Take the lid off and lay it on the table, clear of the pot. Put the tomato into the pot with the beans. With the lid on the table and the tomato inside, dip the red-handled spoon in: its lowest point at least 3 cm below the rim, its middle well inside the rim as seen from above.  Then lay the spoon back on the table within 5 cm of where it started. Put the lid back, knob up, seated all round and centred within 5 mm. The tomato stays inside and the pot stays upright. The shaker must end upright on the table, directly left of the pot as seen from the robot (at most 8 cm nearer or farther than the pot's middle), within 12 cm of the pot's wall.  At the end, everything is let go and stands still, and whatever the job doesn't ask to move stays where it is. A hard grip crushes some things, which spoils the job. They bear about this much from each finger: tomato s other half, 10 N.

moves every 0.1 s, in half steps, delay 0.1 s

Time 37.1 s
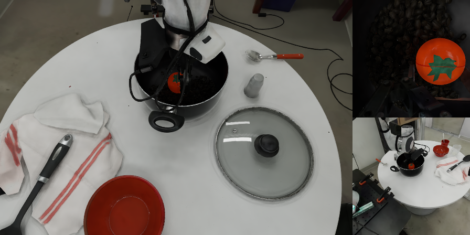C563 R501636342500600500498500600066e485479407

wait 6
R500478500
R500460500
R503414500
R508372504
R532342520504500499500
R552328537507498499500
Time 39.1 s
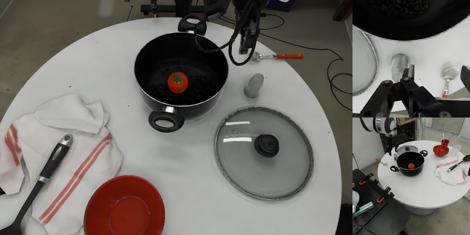C563 R540610356510599505496495600066e495461420

R665564550512500480500
R665568547512502480500
R665570541512502480500
R664570537510502481500
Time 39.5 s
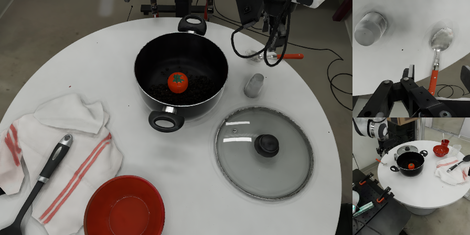C563 R563619366518598510494491599066e501468413

R647564528508502485500
R629558520507502489500
R596544508505502493500
R570532499503502495500
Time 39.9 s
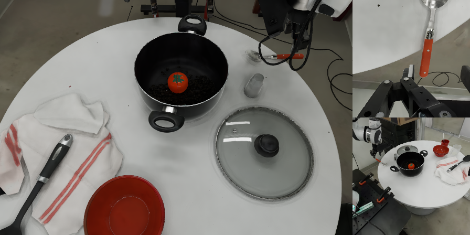C563 R583627374525596514493487599066e508477406

R542518491
R521508485
R511504483
R508500485
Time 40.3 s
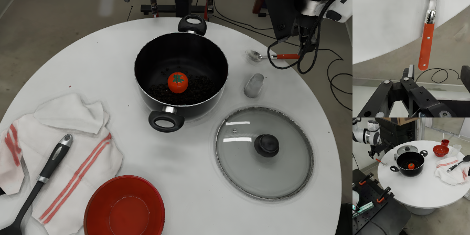C563 R589631375526595515492487599066e512481403

R510500487
R509500489
R508500491
R506502495
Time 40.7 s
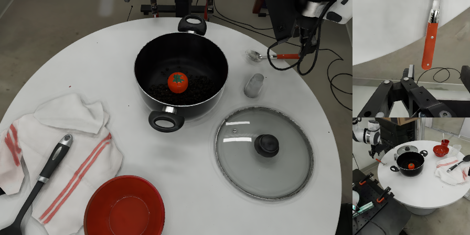C563 R590630373527595514494487599066e512482403

hold
hold
R496502501
R496500501
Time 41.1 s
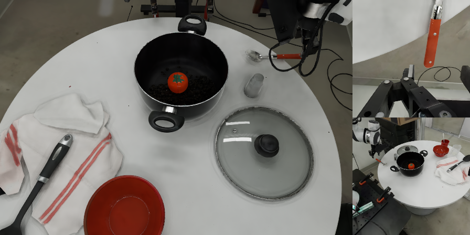C563 R591631373527595514494487599066e512482403

R496498501
R497498503
R497498503
hold
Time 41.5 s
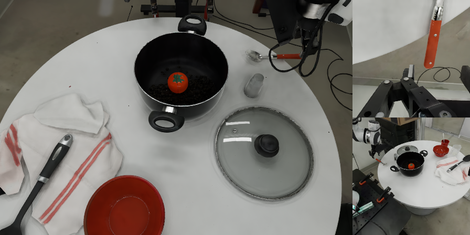C563 R590631373527595515493487599066e512482403

hold
hold
hold
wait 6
R502508496500502500474
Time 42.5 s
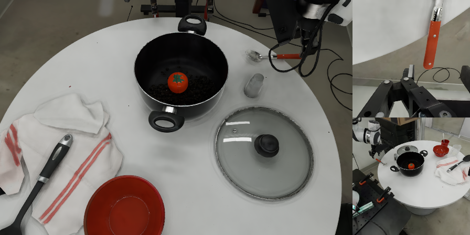C563 R590631373527595515493486599066e512482403

R504518492500502500474
R505536491500502500477
R506556492500500500487
R507562496
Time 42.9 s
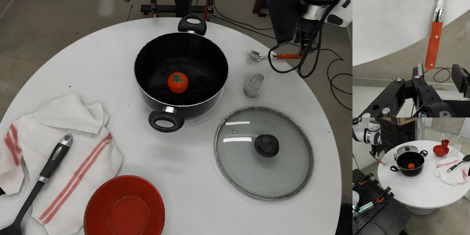C563 R590632372527595515494486599042e513483403

R510562497
R508550501
R504536502
R503526500
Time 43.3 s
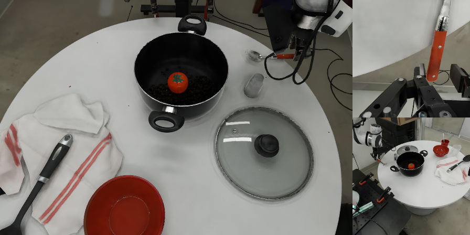C563 R590638373526595517494484599040e514487401

R506518498
R506514495495500497500
R507514496495500497500
R507514496495500497500
R507514496495500497500
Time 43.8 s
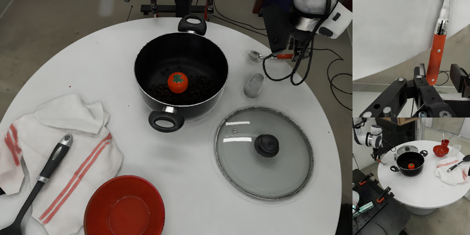C563 R589639373526595517494484599040e514488400

R506514498
R504512499
R504508499
R503502497
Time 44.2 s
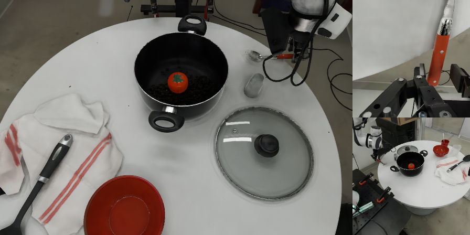C563 R590641373527595515493486599040e515489400

R502498496
R500496497
hold
hold
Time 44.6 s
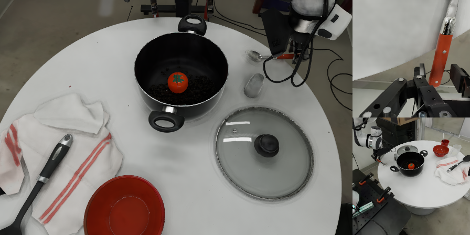C563 R590641373527595515493487599040e515490400

hold
hold
hold
hold
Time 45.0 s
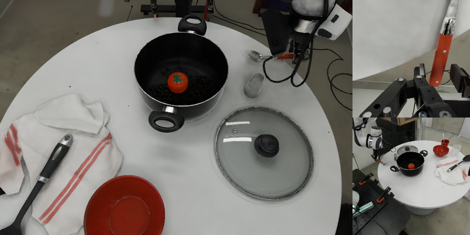C563 R590641373527595515493487599040e515490400

hold
hold
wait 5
R498498501500500500460
R498498501500500500460
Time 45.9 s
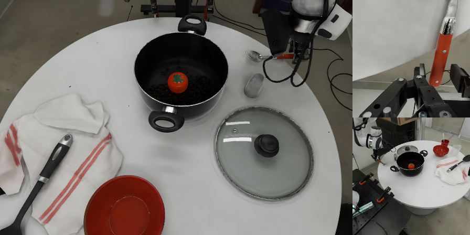C563 R590641373527595515494486599039e515490400

R498498501500500500463
R498498501500500500473
R498498501500500500482
R498498501500500500484
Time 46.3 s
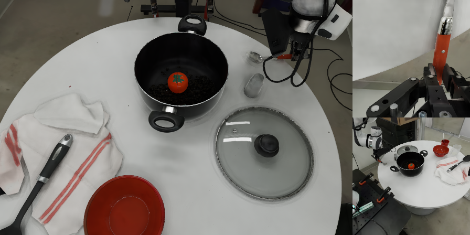C563 R590641373527595515494486599016e515490400

R498498501500500500484
R498498501500500500484
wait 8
R500482500
R500466500
R485428492
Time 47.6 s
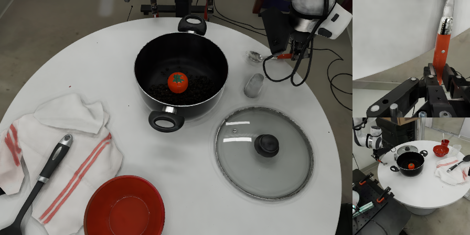C563 R590640373527595515494487599016e514489400

R469398485
R441370471502500496490
R420356460502500493490
R403354456501498486490
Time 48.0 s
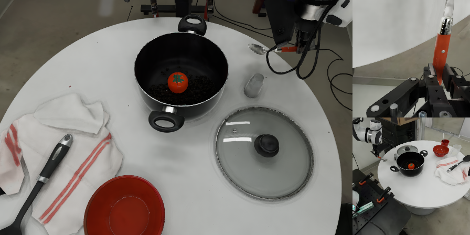C563 R587627369529595514495487599016e507481404

R396358457502496480490
R387374456502496475490
R382386456501496470490
R374410452501496467490
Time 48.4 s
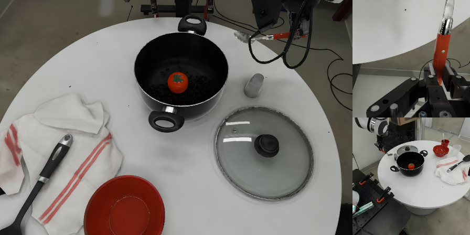C563 R571607361536592514494487599016e487470413

R367426447499496464490
R364442444499498462490
R368448439498498460490
R372462432498498457490
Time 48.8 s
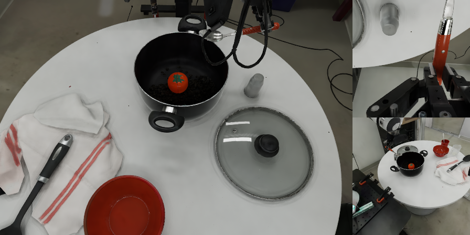C563 R547598356546588516492486599015e468469423

R375468422497498456490
R391498420494500458490
R405524421493500461490
R438554432494500468490
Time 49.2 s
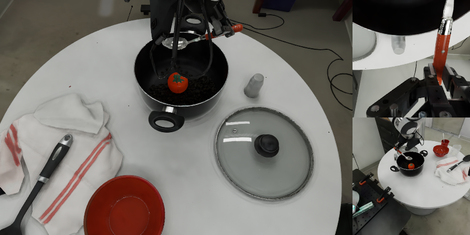C563 R525597351556581517490486599015e454474429

R464576444495498475490
R490572454495498481490
R501562460494498487490
R506538461494498490490
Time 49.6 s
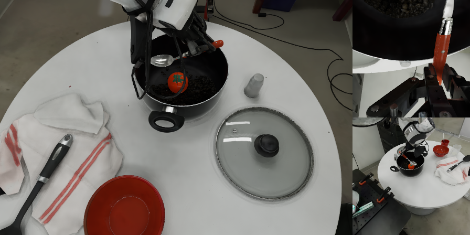C563 R518606348563576517490486599015e447485427

R502520462492498494490
R499508462492498494490
R496504464491498495490
R494504465492498496490
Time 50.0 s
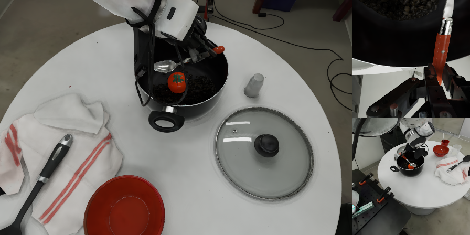C563 R519609347565574517489486598015e446489425

R496504470493498495490
R497506474493500495490
R499506483
R501504492
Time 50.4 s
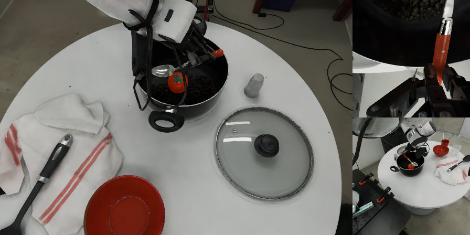C563 R518609344565574516488489599015e446490425

R502502496
hold
R501496502
R501496502
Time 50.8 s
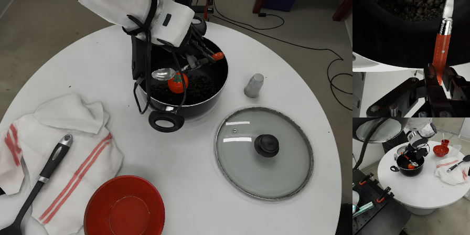C563 R518610343566573515488490599015e445492424

R501496502
R501496502
R500496503
R500496503
R500496503
R500496503
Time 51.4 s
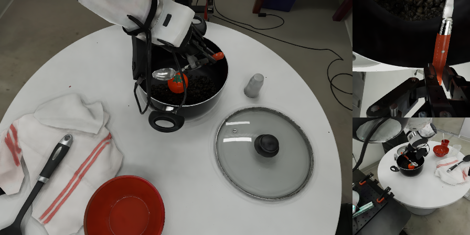C563 R518610343566573515489490599015e446492424

R498496501
R498496501
R500496503
R500498503
R501498504
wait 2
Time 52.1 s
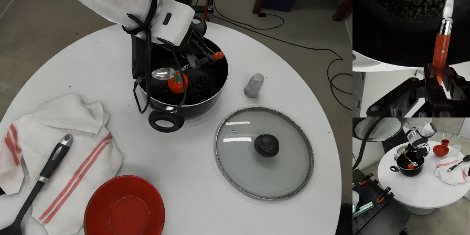C563 R518610343566574515489490599015e446491424

hold
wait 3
R502484499
R502466499
R517434504500500503490
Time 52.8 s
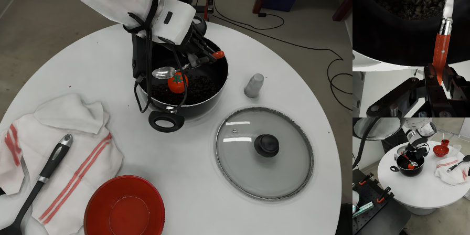C563 R519609343566574515488490599015e446490425

R529410512500500506490
R564412527500500513490
R593426542501502520490
R622464552500504528490
